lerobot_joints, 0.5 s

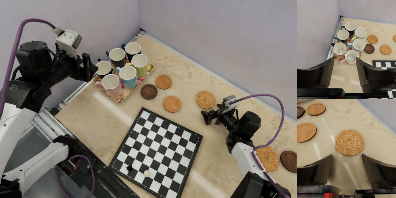R joints 13 141 93 21 -45 -21, 557 -60 20, 44 83 -33, 88 -47 0, 88. L joints 25 53 56 -29 12 6, 288 407 277, 89 19 -42, 21 -98 -1, 64. Camera 142 -1 762, 32 27 -91, 62 -78 -1
{"right_j1.pos": 12.9, "right_j2.pos": 141.4, "right_j3.pos": 93.1, "right_j4.pos": 21.0, "right_j5.pos": -45.4, "right_j6.pos": -20.9, "right_grip.pos": 99, "left_j1.pos": 25.1, "left_j2.pos": 52.5, "left_j3.pos": 56.5, "left_j4.pos": -29.2, "left_j5.pos": 11.6, "left_j6.pos": 6.5, "left_grip.pos": 72}

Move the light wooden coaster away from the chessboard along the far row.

{"right_j1.pos": 12.9, "right_j2.pos": 138.5, "right_j3.pos": 93.4, "right_j4.pos": 18.0, "right_j5.pos": -47.0, "right_j6.pos": -21.2, "right_grip.pos": 100, "left_j1.pos": 25.1, "left_j2.pos": 52.5, "left_j3.pos": 56.5, "left_j4.pos": -29.2, "left_j5.pos": 11.6, "left_j6.pos": 6.5, "left_grip.pos": 72}
